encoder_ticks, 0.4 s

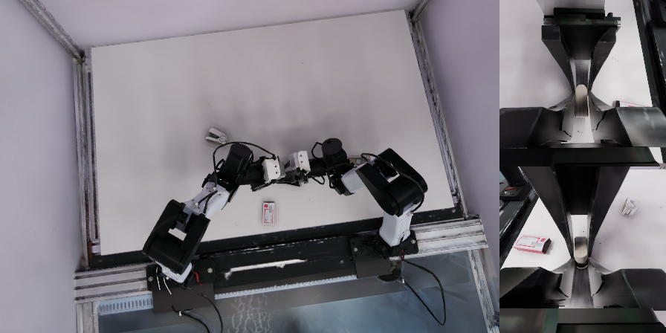R joints 26 116 30 60 -61 -23, 252 -29 21, 1 98 -22, 100 -1 -1, 27. L joints -37 104 44 18 45 32, 252 -11 40, 1 -88 -47, -100 -2 1, 22. Camera 61 96 1163, 20 -3 -98, -14 -99 0
2345,3370,2390,2732,1353,1791,27,1627,3234,2543,2254,2555,2412,22

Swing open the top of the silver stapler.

2344,3369,2388,2733,1353,1792,17,1689,3329,2422,2718,2703,2238,0
